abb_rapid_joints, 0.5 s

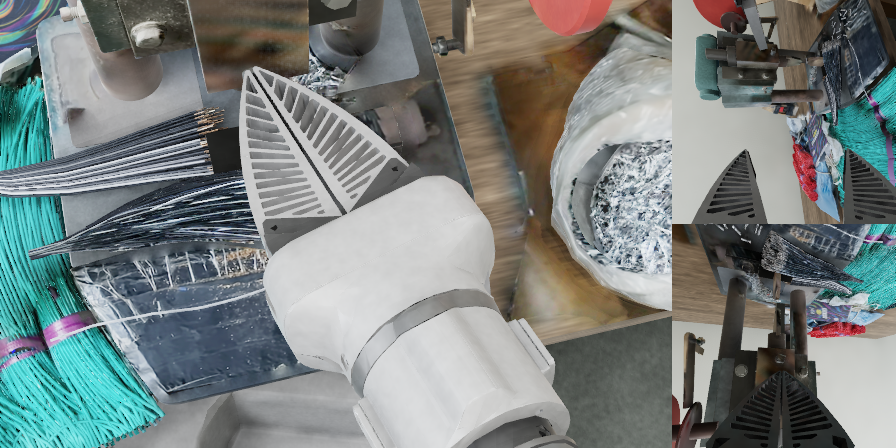R joints 33 -16 -162 -133 -83 -54 52, 548 53 232, 78 51 -36, -55 84 -1, 0. L joints 152 -16 -15 -163 81 -20 -25, 368 265 226, 94 0 -35, -35 1 -94, 119. Camera 301 -3 803, 30 2 -95, 10 -99 1
T_ROB_R: MoveAbsJ [32.7,-16.5,-162.0,-133.3,-83.3,-53.8,52.2], vmax, fine, tool0;
T_ROB_R: g_MoveTo 0.0;
T_ROB_L: MoveAbsJ [151.9,-16.4,-15.2,-163.3,80.5,-20.0,-25.2], vmax, fine, tool0;
T_ROB_L: g_MoveTo 118.6;

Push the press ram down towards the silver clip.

T_ROB_R: MoveAbsJ [28.6,-19.4,-159.1,-130.2,-84.9,-50.1,52.3], vmax, fine, tool0;
